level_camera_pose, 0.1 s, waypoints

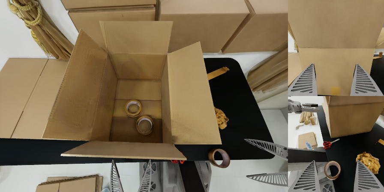R 402 519 -32, -69 70 20, 28 0 96, 119. L -47 496 -46, -1 15 99, 100 0 1, 120. Camera 698, 0 91 40, 100 0 0
R600630242431570520528500596119 L488624239499515599600500501120

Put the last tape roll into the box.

R603638239430568519527501596120
